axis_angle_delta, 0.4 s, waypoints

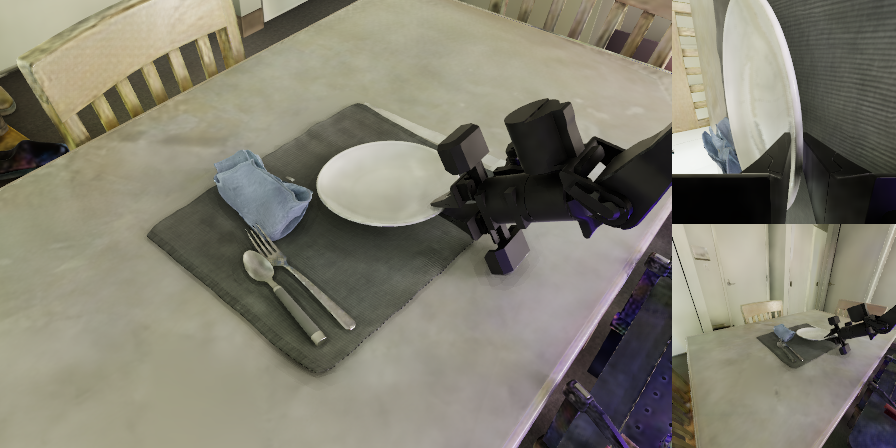R 442 -1 45, 81 0 -58, -58 0 -81, 4. Camera 187 510 569, 46 -54 -71, -76 -65 0

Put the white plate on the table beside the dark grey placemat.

position: -1.3 -0.3 7.7; rotation: 0.00 -1.00 -0.01 7.6; gripper: 0.0
